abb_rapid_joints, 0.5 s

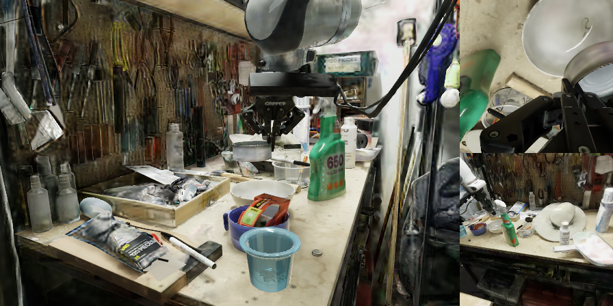R joints 86 30 -98 -134 26 143 34, 541 -133 148, 19 -27 -95, 88 47 4, 4. Camera 311 474 257, 47 -86 -19, -88 -47 -3
MoveAbsJ [86.1,30.2,-97.7,-134.1,25.9,143.0,34.0], vmax, fine, tool0;
g_MoveTo 4.4;

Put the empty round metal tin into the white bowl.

MoveAbsJ [86.9,31.8,-94.6,-141.9,29.4,150.7,36.4], vmax, fine, tool0;
g_MoveTo 0.0;
